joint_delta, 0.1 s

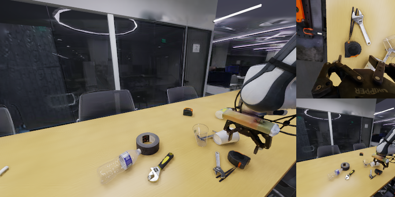R joints -30 -4 10 -159 -3 156 63, 364 -136 88, 0 0 -100, 99 15 0, 84. Camera 159 391 441, 88 -37 -30, -39 -92 -2

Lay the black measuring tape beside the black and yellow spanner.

R498519502504490514509500
